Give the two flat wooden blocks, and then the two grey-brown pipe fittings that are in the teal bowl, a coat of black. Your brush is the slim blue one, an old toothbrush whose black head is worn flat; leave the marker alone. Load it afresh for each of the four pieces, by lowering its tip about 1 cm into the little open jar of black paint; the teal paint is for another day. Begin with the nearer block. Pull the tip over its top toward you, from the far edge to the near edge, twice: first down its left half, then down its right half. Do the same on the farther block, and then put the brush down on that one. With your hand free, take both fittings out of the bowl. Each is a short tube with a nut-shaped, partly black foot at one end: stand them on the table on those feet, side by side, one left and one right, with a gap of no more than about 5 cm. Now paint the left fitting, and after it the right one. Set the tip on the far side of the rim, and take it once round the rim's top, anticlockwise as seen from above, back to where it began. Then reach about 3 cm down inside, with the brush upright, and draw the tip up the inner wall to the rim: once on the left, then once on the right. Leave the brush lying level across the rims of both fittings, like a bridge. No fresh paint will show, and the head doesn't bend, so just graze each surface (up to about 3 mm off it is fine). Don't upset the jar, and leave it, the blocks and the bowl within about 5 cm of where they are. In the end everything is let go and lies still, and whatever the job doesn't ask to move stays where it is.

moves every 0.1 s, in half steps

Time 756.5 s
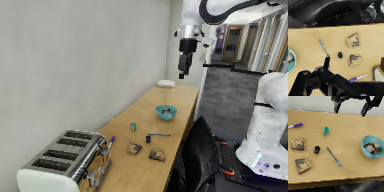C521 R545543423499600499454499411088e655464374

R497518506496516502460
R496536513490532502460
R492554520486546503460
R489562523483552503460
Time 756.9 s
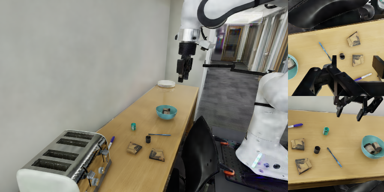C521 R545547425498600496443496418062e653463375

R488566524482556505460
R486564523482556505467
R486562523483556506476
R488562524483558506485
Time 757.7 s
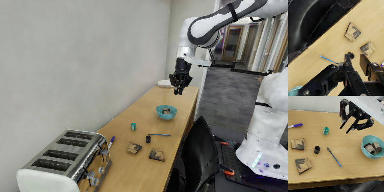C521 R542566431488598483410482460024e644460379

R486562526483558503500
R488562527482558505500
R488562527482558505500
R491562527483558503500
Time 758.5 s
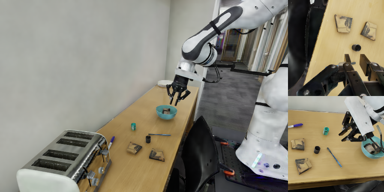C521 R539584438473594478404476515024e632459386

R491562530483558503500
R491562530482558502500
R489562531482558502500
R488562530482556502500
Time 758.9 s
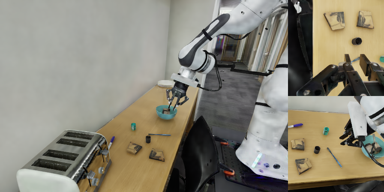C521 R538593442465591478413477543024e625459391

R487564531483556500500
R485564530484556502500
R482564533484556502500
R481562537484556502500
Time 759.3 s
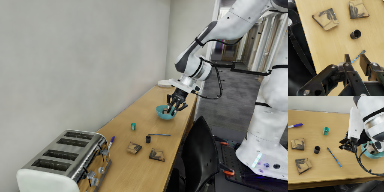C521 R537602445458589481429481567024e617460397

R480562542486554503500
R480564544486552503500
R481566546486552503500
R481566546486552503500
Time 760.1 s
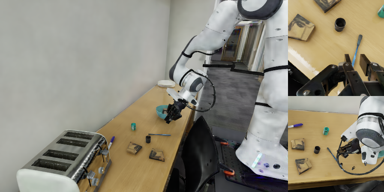C521 R534619452448585492475494597024e598467407

R487568548487552502500
R488568547487552502500
R488552538493538502500
R489548531496524502500
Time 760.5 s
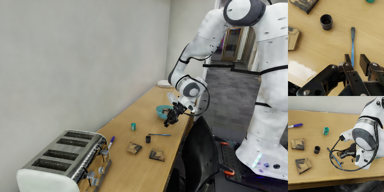C521 R534628456446584499498500600024e590472412

R489542526499512501500
R489538523501508501500
R491530521502506504500
R491526519
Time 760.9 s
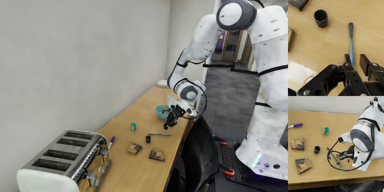C521 R534633457447585500502501600024e586476415

R490522516
R490520516
R490520516
R490520516
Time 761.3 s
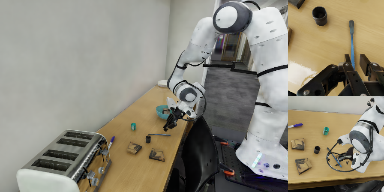C521 R533636458447585500503501600024e584478416

R490518516
R490512516
R490508516
R490502516
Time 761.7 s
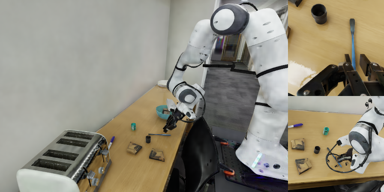C521 R533638458447585500503501600024e582479417

R490500516
R492498514
R492498514
R496500513
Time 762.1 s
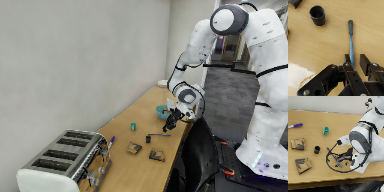C521 R532638459446584501503501600024e582480417

R497500509
R499502504
hold
hold
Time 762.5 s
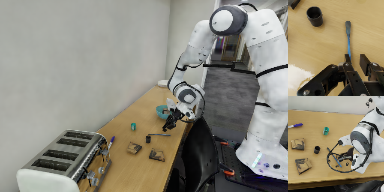C521 R532638460445584502503500600024e582480418

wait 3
R496510496
R494520494
R494530494
R497538494
R497532494
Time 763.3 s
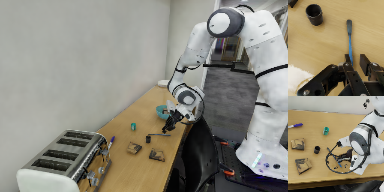C521 R532642459445583502504500600024e580482419

R497522497
R499512499
R497504500
hold
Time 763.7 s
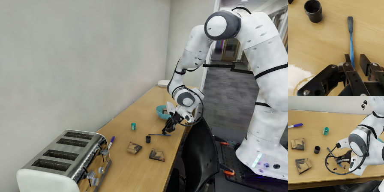C521 R532644459445584501503501600024e579484420

hold
R501508501
R504516504
R507522507
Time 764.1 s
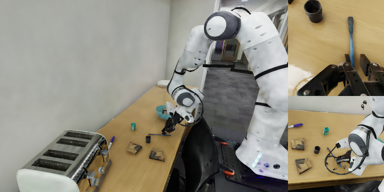C521 R532644459445584501503500600024e578485420

R507526510
R507524510
R502516504
R497508497
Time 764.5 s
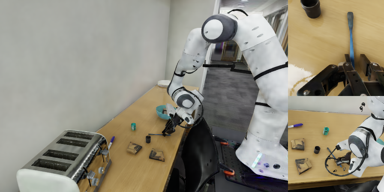C521 R532647460445584501503500600024e577487421

R493500493
R494500492
R496500493
R498500496
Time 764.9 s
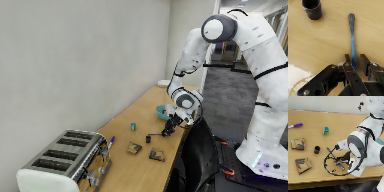C521 R531647459445584501503500600024e577487421

hold
hold
hold
R503500500500500497476
R503500500500500497476
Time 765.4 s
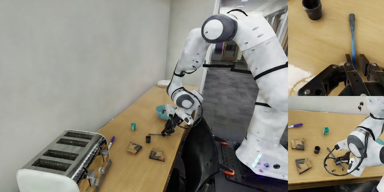C521 R531647459445584501503500600017e577487421

R503500500500500497479
R503500500500500497488
R503500500500500497493
R503500500500500497493
R501500499499500499493
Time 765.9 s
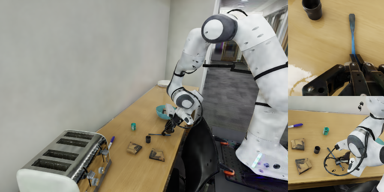C521 R531647459445584502503500600007e577487421

hold
hold
hold
hold
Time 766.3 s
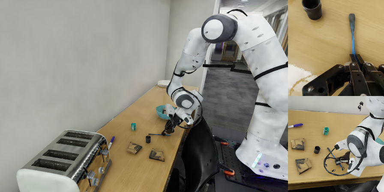C521 R531647459446584502503500600007e577486420

R500482497499500499493
R498462496498500496493
R497450497497496486493
R494438500495492476493
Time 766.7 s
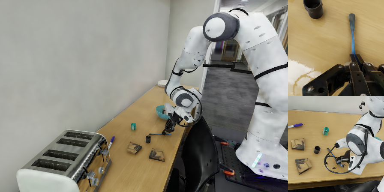C521 R532645459451587500501501600007e578485419

R490436502495490473493
R484440502498492473493
R486450500498494476493
R491460495495494476493
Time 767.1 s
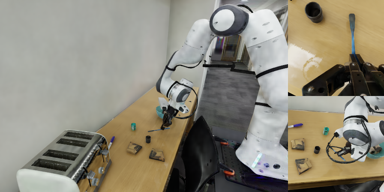C521 R529637461464593497495501600007e580481415

R497466489492494476493
R504468484491494475493
R510468484492492473493
R509466479488492472493
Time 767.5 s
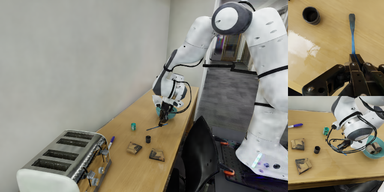C521 R526633464477597497491501600006e579479411

R506462476485490466493
R504458476483488462493
R497454483483484457493
R491452489483482454493
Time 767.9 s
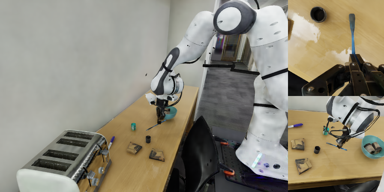C521 R524627462494600493483506598006e578478404

R489454495485478452493
R486458500487476449493
R485466505490474449493
R483470506493470449493
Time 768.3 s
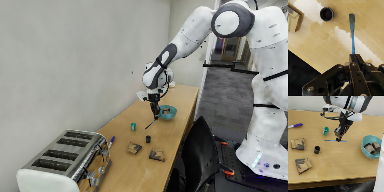C521 R519619462515598490471514595006e574480401

R482472502499466455493
R483470500505462457493
R488468492510460466493
R493464485516460474493
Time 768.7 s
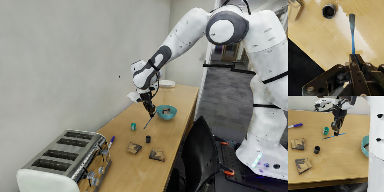C521 R512615462530595500454514588006e569484397

R502462477522462482493
R509460473527466489493
R518462467531468499493
R529464461533470503493
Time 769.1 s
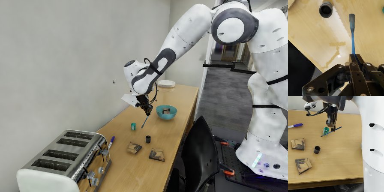C521 R507611460530593522438501578006e570482389

R543470455531474508493
R550478456530478509493
R554484463521486507493
R556496473510494501493
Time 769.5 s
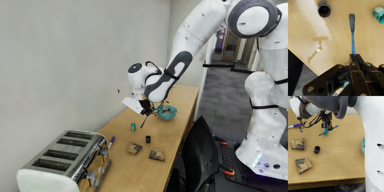C521 R507608454520589541428484568006e575477381

R553504482
R548508493
R544508497
R542510496
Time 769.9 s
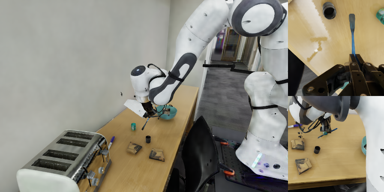C521 R508610452518589542428483567006e576477379

R540506499
R537504499
R535500501
R534498502500504494494
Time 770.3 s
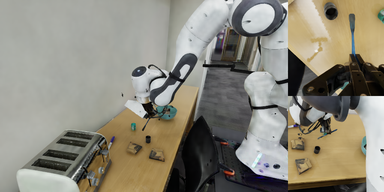C521 R509611451518589542428483567006e576477379

R534498502500504494493
R534498502500504494493
R531498502
R524494501
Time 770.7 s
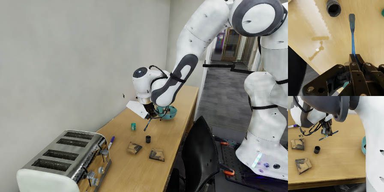C521 R512612452520588542428484568006e577476379

R516492498
R508492497
R504494496
R503496497
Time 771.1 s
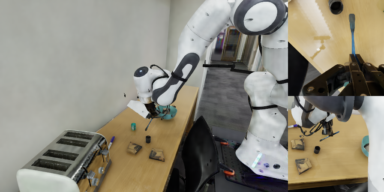C521 R513611452520589542429484568006e578476379

hold
hold
hold
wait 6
R510514487500500494493
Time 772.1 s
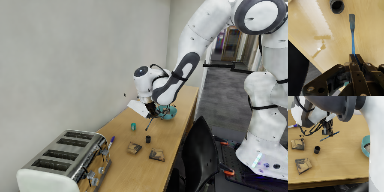C521 R514610451521589541429485569006e578475379

R522526471498500487494
R519526471498500487493
R512522478497500492494
R504516490
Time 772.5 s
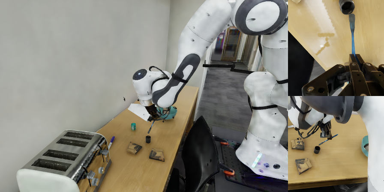C521 R516612448525588541428489568006e577476378

R501512499
R499516499498502496494
R497524497497502492493
R496522499497502494493
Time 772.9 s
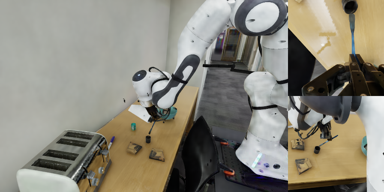C521 R517613447527587541428490569006e577476378

R490518502
R489514503
R489510503
R487508502
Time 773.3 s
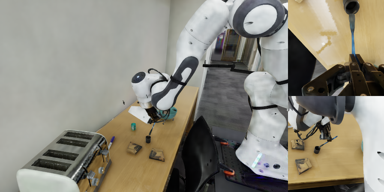C521 R517615447528587541428491569006e575478378

R487508502
R486520506496500496493
R485532510496500490493
R482536508495500487494
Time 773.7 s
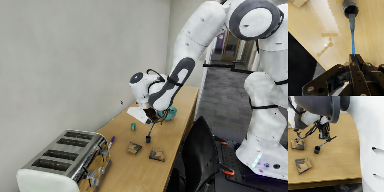C521 R516617447530587539429493570006e573479378

R479534502497500486494
R480524500498498487494
R484512502498498487494
R490490502497498489494
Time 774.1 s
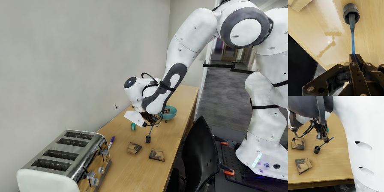C521 R514620447536586538429499571006e568484378

R494472503496498490494
R499456507494498489494
R503446508493498490494
R501460487487494499493
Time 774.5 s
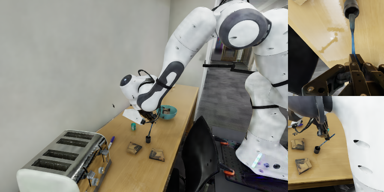C521 R513616448540584537429503570006e568484379

R498476465482490508494
R497498434475486515494
R498516412471482522494
R499522417472482523493
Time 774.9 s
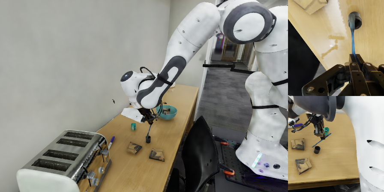C521 R511616440534589530425507566006e571481380

R502532416472480526494
R504538418471480528493
R505532433475484523493
R524524451485488519494
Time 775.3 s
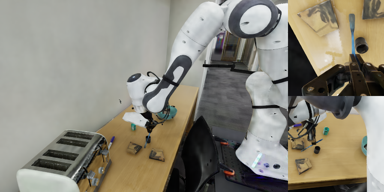C521 R509623430524595522419507559006e574479381

R542514468493492519494
R540504478496496516493
R534498482497496511494
R522490485497496509494
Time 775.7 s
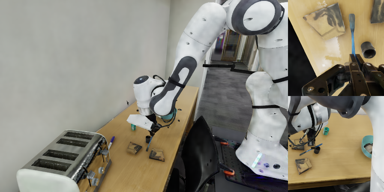C521 R513625428520596520418505558006e575477382

R512488490499496507494
R518492487500496508494
R528496485502496510494
R529498487503498508494
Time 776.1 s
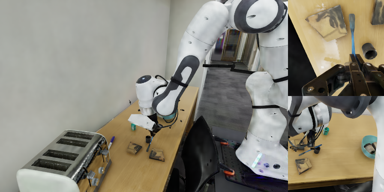C521 R514625426517597519418503557006e577476382

R525496494503498506494
R517492500
R511490503
R509490505
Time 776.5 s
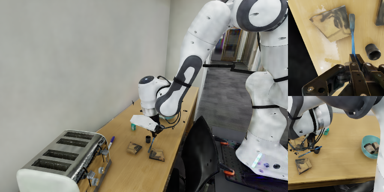C521 R516625425516597519417503556006e578475382

R507492504
R523502497
R534512491
R553506479
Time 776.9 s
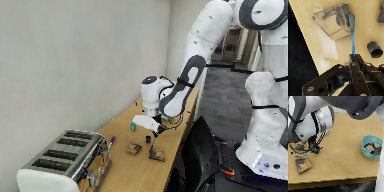C521 R519626425515597521417501556006e580474381

R566496471
R573494470
R577496471
R574496471
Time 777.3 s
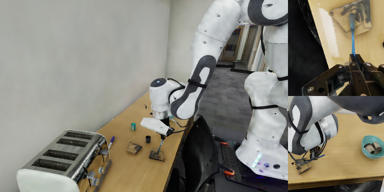C521 R529626421515596522417501556007e584471381

R573494473
R556486482
R538480492
R495478520
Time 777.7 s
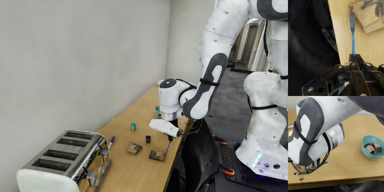C521 R537625418515596521417501556007e590468381

R459480543499502501493
R443486554
R428496564498500496493
R421510566497498492493
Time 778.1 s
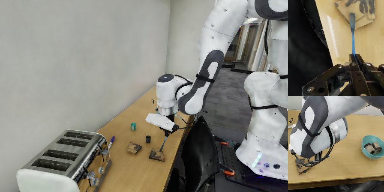C521 R531622424512597520418498557007e589468383

R426518557498498490493
R421526557498498487493
R417532556500498486493
R425530547498498487493
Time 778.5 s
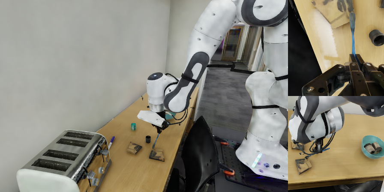C521 R521623432514597520418500557007e583472384

R457526525498498490493
R492522500498498493493
R521518487497498497493
R536514482497498500493
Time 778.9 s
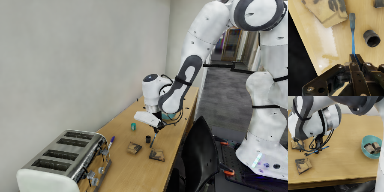C521 R520625433515597521418500557007e579474384

R548506479
R556498479
R559494479
R559494479
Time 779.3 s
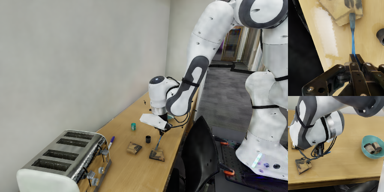C521 R527626431515597521417501556007e582472383

R562494476
R562494473
R538474492504504501493
R512454511507506501493
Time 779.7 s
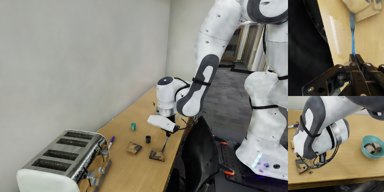C521 R536625428515596522417500556007e587469383

R474444536511510503493
R455442553514514500493
R450450555514514497493
R441452565518514495493
